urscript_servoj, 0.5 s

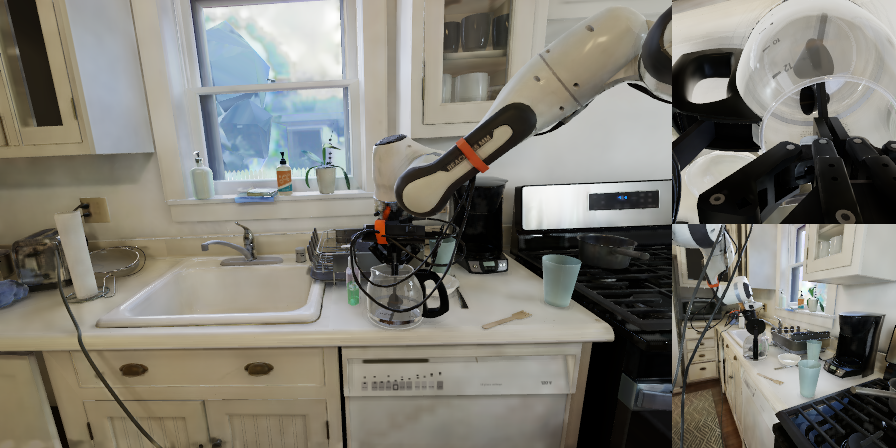R joints 6 28 12 -99 -26 131 79, 677 161 131, 18 -18 -97, 70 71 -1, 7. Camera 49 677 453, 85 -47 -23, -49 -87 -4
servoj([0.1127, 0.4851, 0.2095, -1.7273, -0.4593, 2.2791, 1.3739])
rq_move(235)

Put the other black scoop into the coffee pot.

servoj([0.1129, 0.4757, 0.2073, -1.7410, -0.4595, 2.2883, 1.3791])
rq_move(255)
